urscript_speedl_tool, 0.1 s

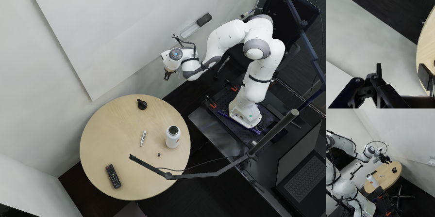R 31 1307 931, -11 95 31, -31 26 -91, 57. Camera 1582, 0 89 46, 100 0 0

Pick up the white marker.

speedl(in_tool([-0.093, 0.262, 0.041, -0.02, 0.10, -1.05]), a=5)
rq_move(88)
